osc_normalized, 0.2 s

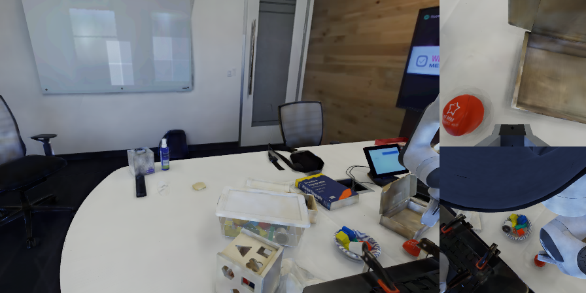R 358 -348 108, 18 6 -98, 44 -90 3, 0. Camera -147 603 660, 89 -28 -35, -29 -96 2

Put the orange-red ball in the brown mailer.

[-0.020, 0.049, -0.014, -0.018, 0.040, -0.001, -0.03]
